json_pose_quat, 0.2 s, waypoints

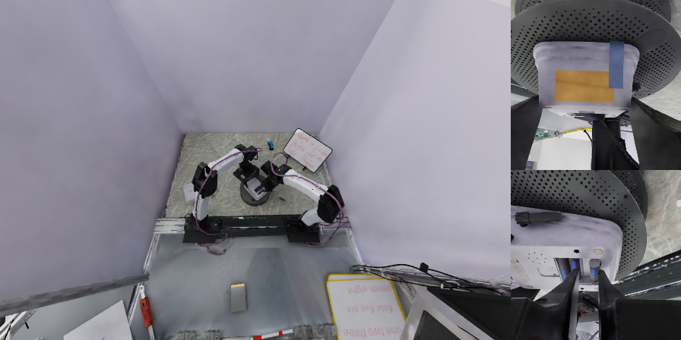R 198 -64 124, 18 15 -97, -72 -65 -23, 17. L 248 12 121, -16 -14 -98, 68 -73 -1, 84. Camera -160 12 972, 50 -3 -87, 1 -100 3
{"right": {"position": [0.198, -0.064, 0.124], "rotation": [0.106, -0.908, 0.402, -0.052], "gripper": 0.017}, "left": {"position": [0.248, 0.012, 0.121], "rotation": [0.034, 0.925, 0.364, -0.101], "gripper": 0.084}}

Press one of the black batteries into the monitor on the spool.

{"right": {"position": [0.196, -0.065, 0.118], "rotation": [0.095, -0.910, 0.402, -0.046], "gripper": 0.018}, "left": {"position": [0.250, 0.024, 0.093], "rotation": [-0.010, 0.925, 0.369, -0.089], "gripper": 0.042}}
